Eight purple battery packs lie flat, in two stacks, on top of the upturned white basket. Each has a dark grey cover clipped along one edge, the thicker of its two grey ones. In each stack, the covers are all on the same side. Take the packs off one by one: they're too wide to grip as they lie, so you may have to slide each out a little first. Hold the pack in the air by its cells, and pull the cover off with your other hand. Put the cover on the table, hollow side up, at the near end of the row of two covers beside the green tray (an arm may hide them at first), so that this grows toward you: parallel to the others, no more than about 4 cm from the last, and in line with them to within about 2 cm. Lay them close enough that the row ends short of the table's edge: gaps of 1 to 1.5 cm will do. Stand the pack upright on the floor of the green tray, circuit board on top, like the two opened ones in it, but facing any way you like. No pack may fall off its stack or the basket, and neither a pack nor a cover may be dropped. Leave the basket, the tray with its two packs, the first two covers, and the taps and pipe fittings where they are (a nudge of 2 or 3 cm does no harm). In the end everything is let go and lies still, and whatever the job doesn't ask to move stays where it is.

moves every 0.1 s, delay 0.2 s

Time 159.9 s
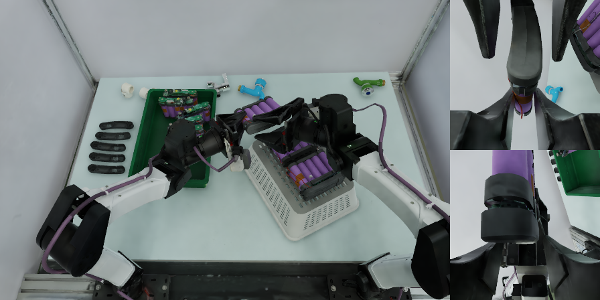C557 R510666373422531554511592463049 L505670382589503546515592464022

R501502499499500500460
R500502499499500500460
R500502499499500500462
R500502499500500500475
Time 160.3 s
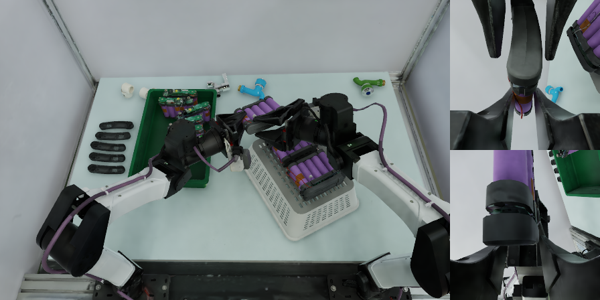C557 R510666374422531554510592462032 L505670382589503546516592464021

R500502499500500500475
R500502499500500500475
R502501495 L499502503
R504499491499500499490 L497503505500499500490
R508497484 L495504510500497501490
R511495477 L493507514499496501490
R514493470498500499490 L490509519499494502490
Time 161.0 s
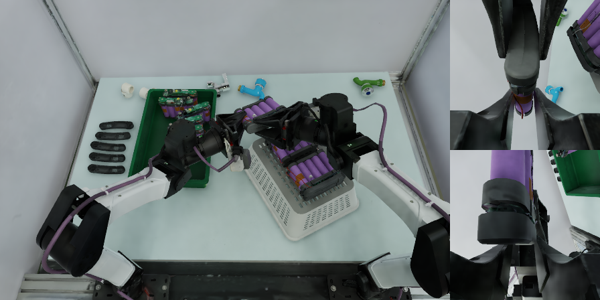C557 R511666373422532554510592462026 L505670382589503546515592465021

R516492466 L486514527498490503490
R517492463497500499490 L481519535497486504490
R517496465496500498490 L482521535497487505490
R516501466495500498490 L486520530497490505490
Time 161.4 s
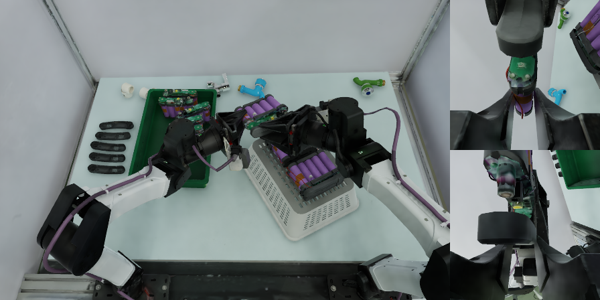C557 R514661366422530555510592463026 L504669384588502547516593466021

R516503466494499497490 L488519527497492505490
R517503465494499497490 L488519527497492505490
R517502464495499498490 L487521527497492505490
R516498466498499498490 L488524526495492505490
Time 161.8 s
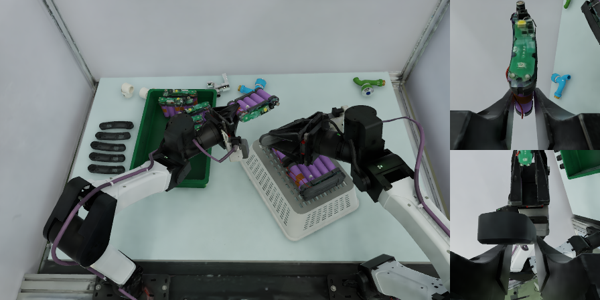C557 R518656357422530555509592463026 L500672391584504554517593467021

R514496467500499498490 L489527524494493505490
R504498482512495497490 L483530512483499502490
R495500497523492497490 L477533500473504499490
R485508509537488495490 L462535489461508494490
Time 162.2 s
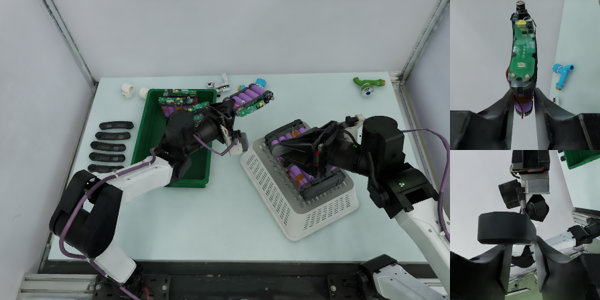C557 R523651347422528555508593464026 L498675397580507559517593467021

R479512514548485494490 L453534479451512489490
R475514514555482493490 L448525470447514485490
R473512513559481493490 L447519465446515482490
R471512510560480493490 L450519460444516481490
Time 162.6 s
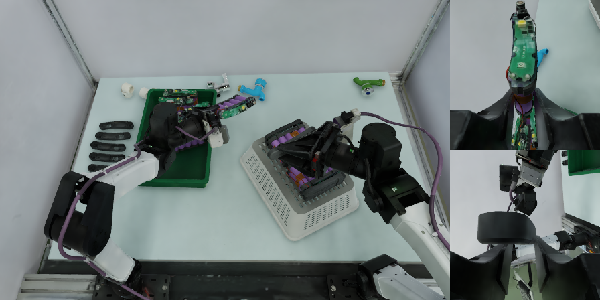C557 R521656349418518554515598489026 L484684399581520555520579442021

R471511507561479494490 L453524454441517479490
R472513507561479494490 L455525449439517478490
R473517507560479494490 L458527447436516476490
R474520507559479494490 L462531462446514480490
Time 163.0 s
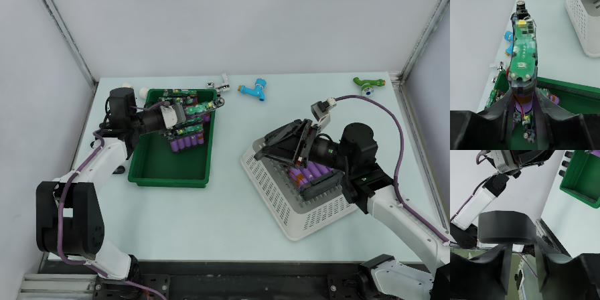C557 R513665355409504542520592535026 L463682398586526544527550418021

R474521507558479494490 L462527476456512481490
R475520509557479494490 L472518478464510482490
R474515513558478495490 L480509478471507482490
R475511516557479496490 L492504472475506481490
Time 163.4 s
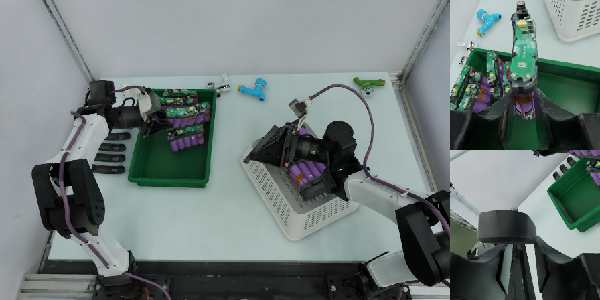C557 R506676360403498523516567573026 L451688398589534531524524406021

R476514517554479495490 L507500465478505480490
R480511515543484496490 L518496463479505480490
R482509514534487497490 L521493467481504479490
R488507507520492498490 L520493470482504480490
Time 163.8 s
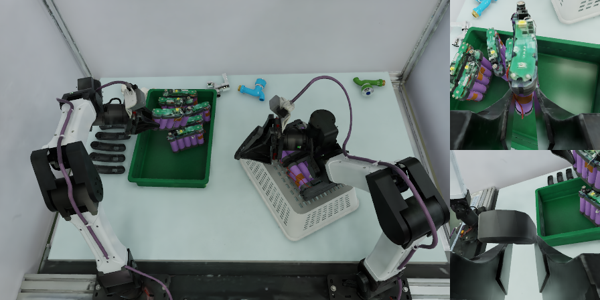C557 R499682367400498501500519598026 L441692399588538527522517404021

R492507502511495498490 L520492472482503480490
R494506497504497498490 L519493474482503480490
R495504496 L517493477483502482490
R495503497 L515493480485501484490
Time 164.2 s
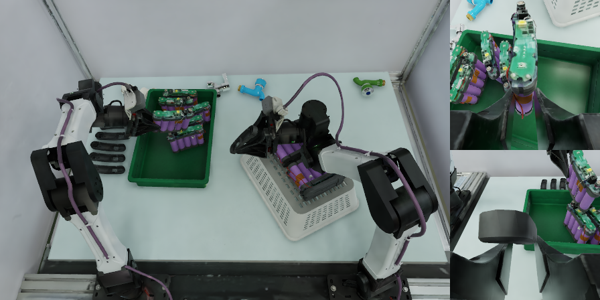C557 R497683370400500495495502600026 L443692397590536524521513403021

R495502497 L512492482488501487490
R495501497 L510490485491501490490
R497501499 L508493486491500492490
L506496489493500494490
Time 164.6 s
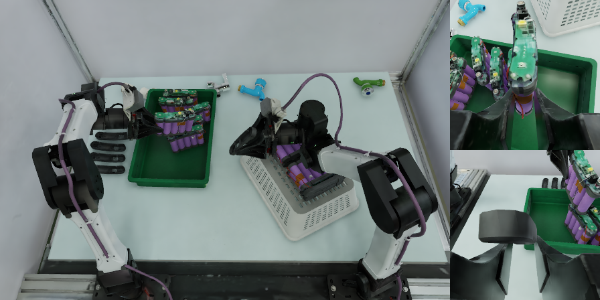C557 R496683369400501493493502600026 L445691395593530522521506402021

L504498493495500497490
L502500494496500498490
L501501496
L500501498
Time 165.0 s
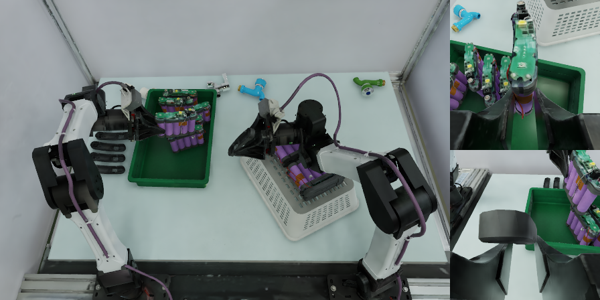C557 R496683369400501493493502600026 L446690393595525520521500402021

hold
hold
hold
hold
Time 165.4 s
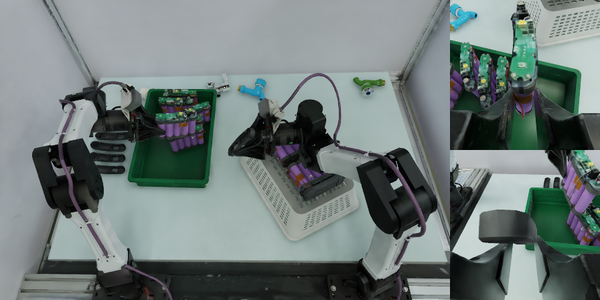C557 R496683369400501493493502600026 L447690392595525519521498402021

L498510506504498502490
L497519511507496502490
L497533509507496502490
L497536508508497503490
L496535509510499504490
L495538509510499504490
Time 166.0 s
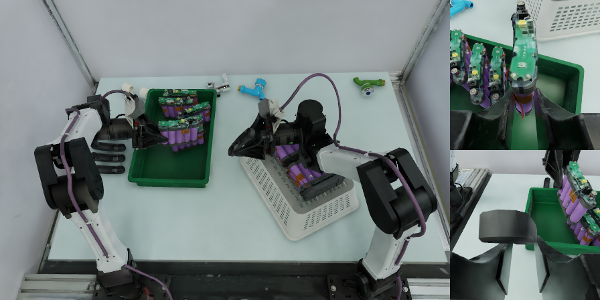C557 R496683369400501493493502600026 L447699391595525521523494403021

L495542509508499505490
L494549507504499506490
L493546507501499509490
L492539507500499512490
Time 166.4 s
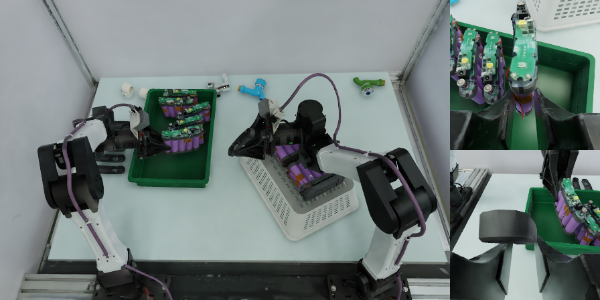C557 R496683369400501493493502600026 L447709390594524522523497403021

L491533507501499515490
L492532506500500516490
L492534505499500517490
L492536504498499517490
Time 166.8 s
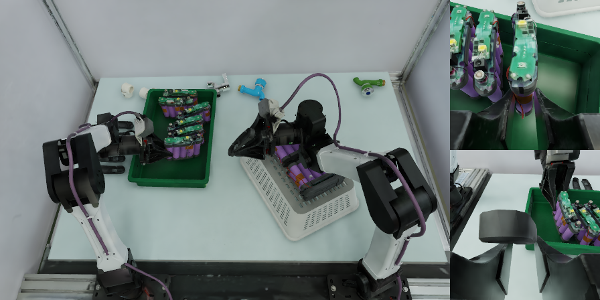C557 R496683369400501493493502600026 L447718390593529522523497403021

L492530504499499514490
L492526503499499512490
L491524503499499512514
L491522503499499512510
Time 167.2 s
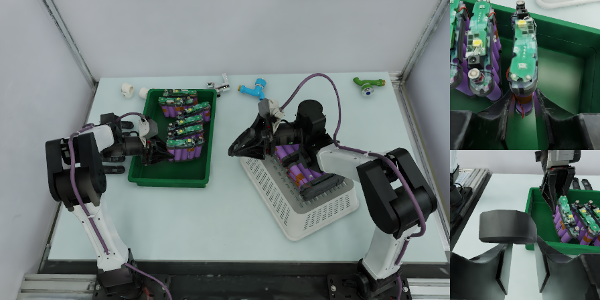C557 R496683369400501493493502600026 L448720390593532521523497403021

L491522502499499512509
L490522502499499512500
L484513495496500512500
L479504488494500511500
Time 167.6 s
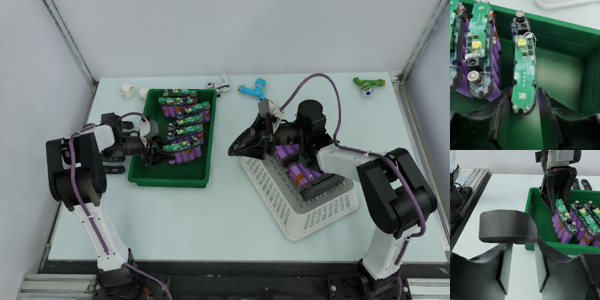C557 R496683369400501493493502600026 L448720390593532520522497403031

L474486487493500511500
L470468488494500511500
L471448493498499511500
L477434494500500511500
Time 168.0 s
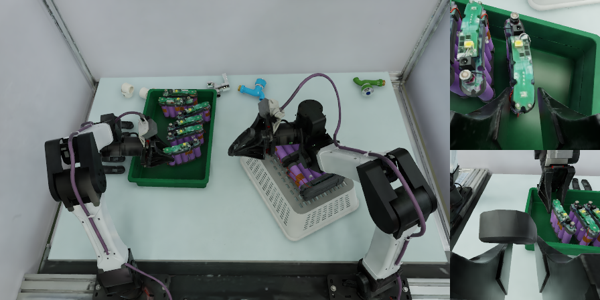C557 R496683369400501493493502600026 L447717388593532518521491403031

L500438492504502511540
L519448491507503511540
L537462486507504510538
L550468485507504509511
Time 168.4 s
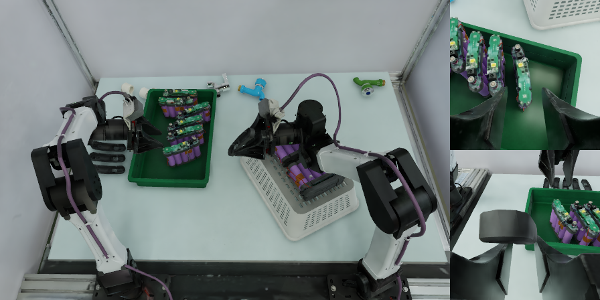C557 R496683369400501493493502600026 L444696388593532520523496403055

L553472487506502507507
L551473492506499506500
L550470498508497505500
L551469501508495504500
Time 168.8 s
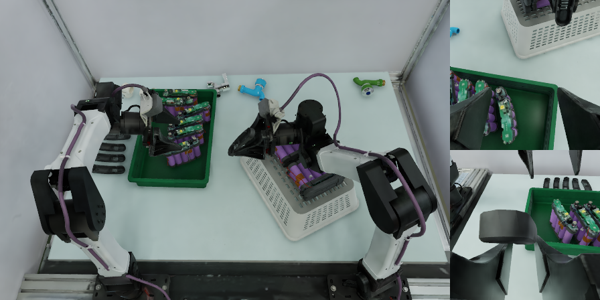C557 R496683369400501493493502600026 L463680379594530513512504401079

L552468502509494503500
L552468504508493503500
L543474508508491503500
L536479513508489503500
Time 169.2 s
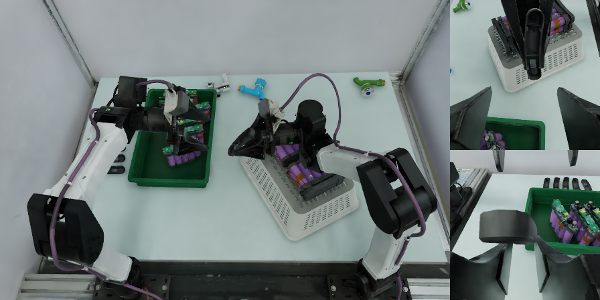C557 R496683369400501493493502600026 L485665369597524503500510400079

L525490524509486503500
L520497532510485503500
L518503535510484503500
L518510536509484503500
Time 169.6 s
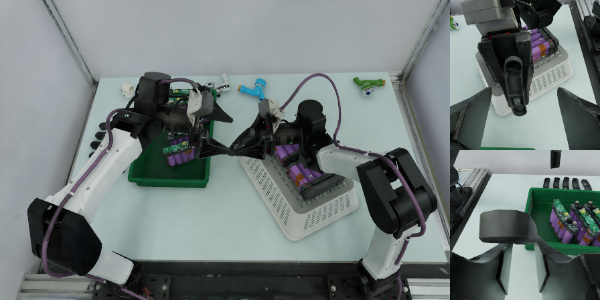C557 R496683369400501493493502600026 L496661364597523498496510401079

L519516535507484503500
L520523535505485504500
L513526527501489505500
L507526519497492505500
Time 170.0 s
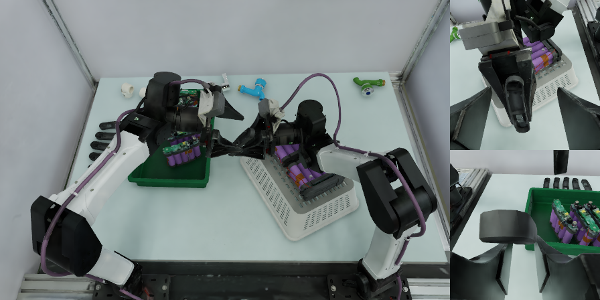C557 R496683369400501493493502600026 L503660363598521499496513401079

L501521519498491505500
L499518519500491504500
L499516521501490505500
L499516522502490505500
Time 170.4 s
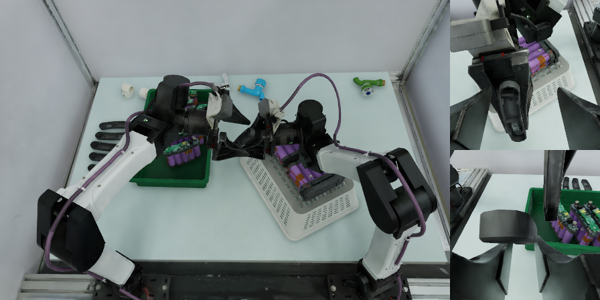C557 R496683369400501493493502600026 L505663363598522496493510401079

L499515524502489505500
L499515524503489505500
L499514524503489505500
L499511522503490504500
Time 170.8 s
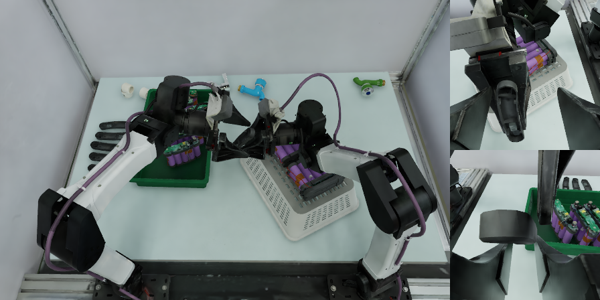C557 R496683369400501493493502600026 L505664362597522495493508401079

L498507519504490503500
L498504516504492503500
L498502512503493502500
L498500508502495501500
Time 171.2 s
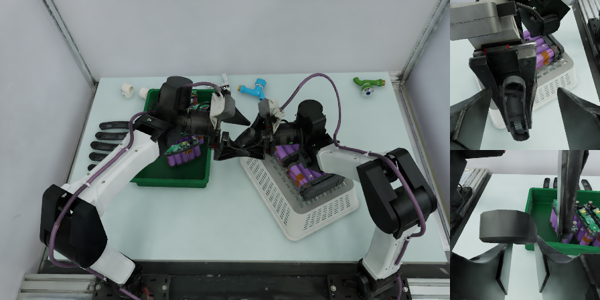C557 R496683369400501493493502600026 L506667365597524499497508400079

L499499505502497501500
L499499502
hold
L499498498
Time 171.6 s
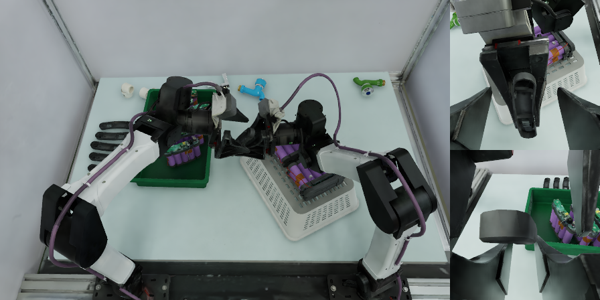C557 R496683369400501493493502600026 L505667368597526505502511401079

L500498498
L500498498
L500498498
L500498498
L500498498
L500498498
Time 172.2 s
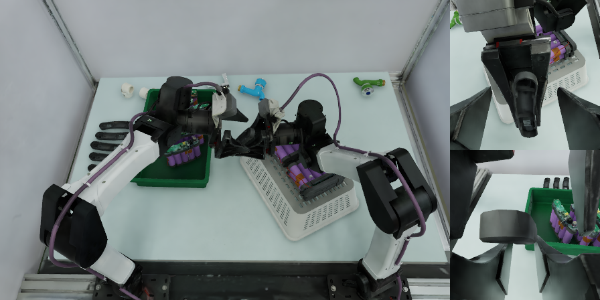C557 R496683369400501493493502600026 L505668368596526505502511401079

L500497499
L500497499
L500497499
L500496499
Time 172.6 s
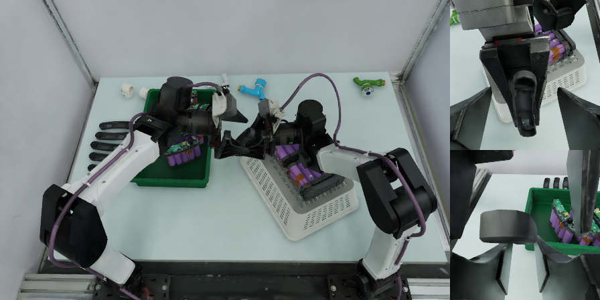C557 R496683369400501493493502600026 L505668368596527505502510401079

L500496499
L500497499501501499460
L500496499501501499460
L500497499501501499460
L501497500501501499460
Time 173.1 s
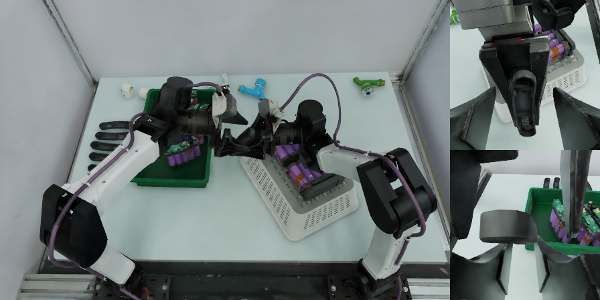C557 R496683369400501493493502600026 L505668368596527505502510401041

L501497500501500499463
L501497499500500499475
L500497500500500499475
L500497500500500499475
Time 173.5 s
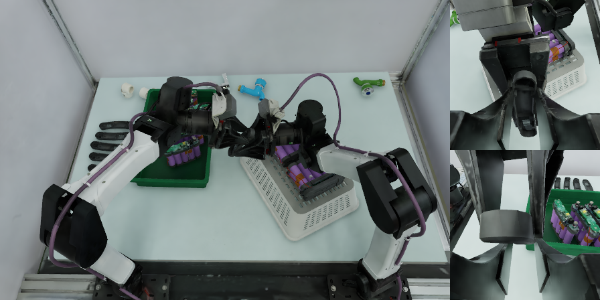C557 R496683368400501492492502600026 L505668368596526504502510401025

R500501500500501500517 L500498500
R500501500500501500517 L501498499
R500501500500501500517 L501498499
hold
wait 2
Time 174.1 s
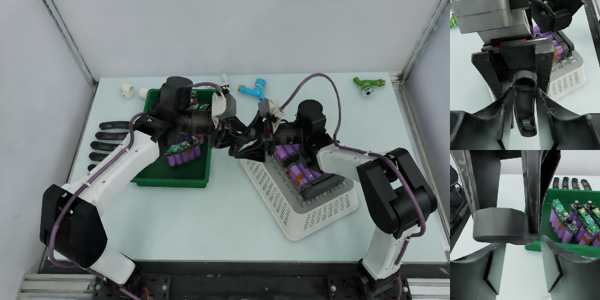C557 R495683369400501493493502600042 L505667368597525504501511401025

hold
R514504499498500499500 L483505495498501503490
R527508499496500497500 L467508489496502506490
R545512501489513488500 L442517484495503514490
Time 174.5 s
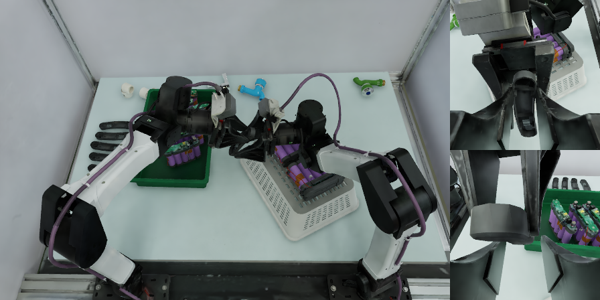C557 R495683369400501493493502600042 L505667368597525504501511401025

R559513503483525480500 L421526483496504521490
R561501502484534475500 L412529486498504526490
R558496502486538473500 L410532486499506528490
R556503504485540471488 L411537488499507530490
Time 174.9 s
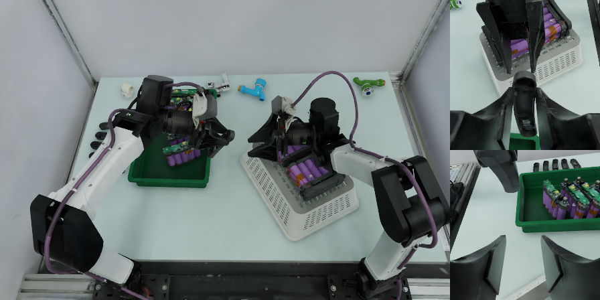C557 R507684372401510508509510599042 L489668367593535506502511401025

R556506508483542471488 L410543493498506532490
R559505510484543471491 L408544495498506533490
R562502509486543472500 L406541496499506533490
R561501506487541474500 L405538497500505533490
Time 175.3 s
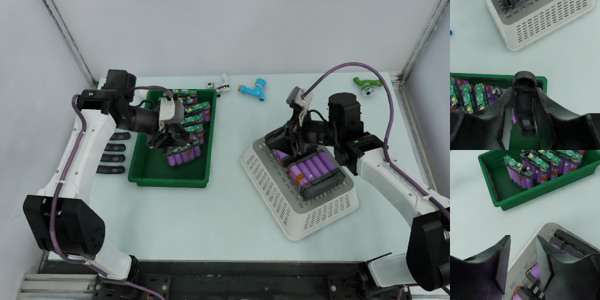C557 R521680373415534541547513587031 L463673370582556510500517401025

R559500504488540476500 L405536499500505533490
R545497503490531482500 L406541502500504533490
R531494502493523487500 L406545507501503534490
R516493499496513492500 L413557509501502534490
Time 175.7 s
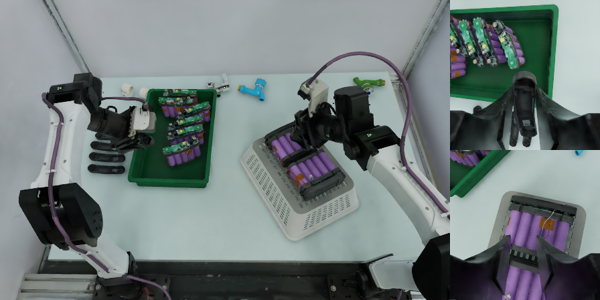C557 R537680377446556564579505562031 L436681374563576516497523403025

R507496498497507496500 L419568510501500535490
R502500497497503498500 L433583505498500533490
R500500498 L441586503498500531490
R498497498 L458579496493501522490
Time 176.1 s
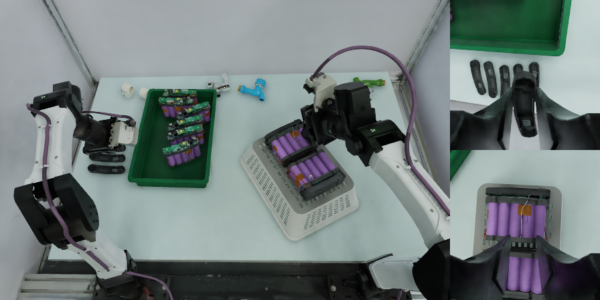C557 R544678378462562569587500549031 L412694377538590521493526404025

R497496499 L471572491488502513490
R497495499 L483562489484502505490
R497496500 L492560483480503500490
R498499500 L496545480483502499490
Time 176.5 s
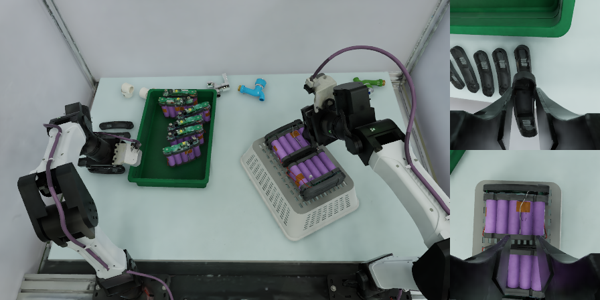C557 R544678377463563568588500548031 L402717379521596518490520403025

L497529480486502500490
L497517481490502501490
L497514481491502501490
L497514481491502501490
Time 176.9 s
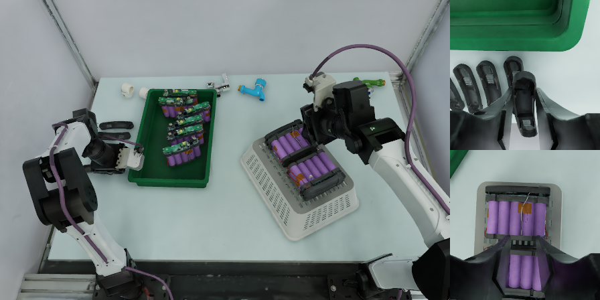C557 R543678378462563568588500548031 L402724379522597511490514402025

L498514480490502501490
L498513481491502500490
L500511483492502500490
L501508487494501499490
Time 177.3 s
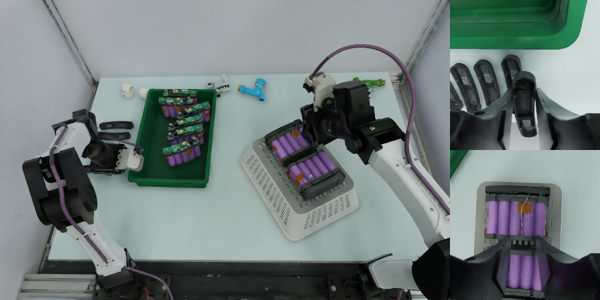C557 R543678378462563568588500548031 L401725378521597510489512401025

L501503493497501500490
L501500498
hold
hold
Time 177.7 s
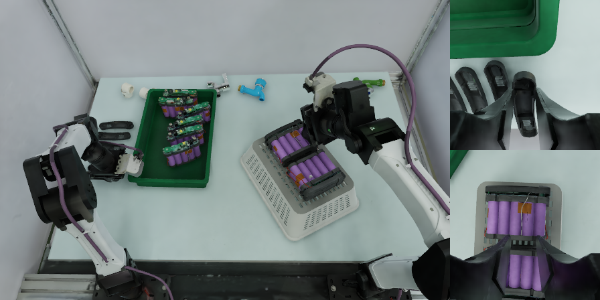C557 R543678378462563568588500548031 L401728374521598503487506401025

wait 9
L497503500499498499490
L493507498498497499490
L492511498496497498490
L493514498495497498490
L495514500496498498490
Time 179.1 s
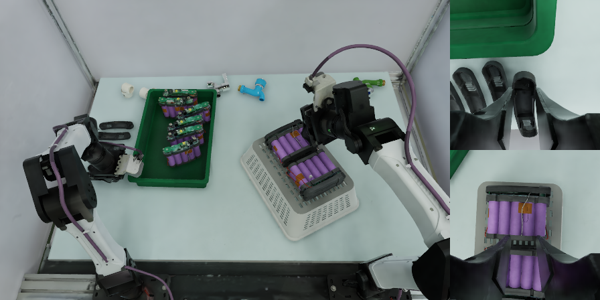C557 R543678377462563568587500549031 L400729373521598502488505401025

L497511503497499498490
L497505505
L496501507
L496499507
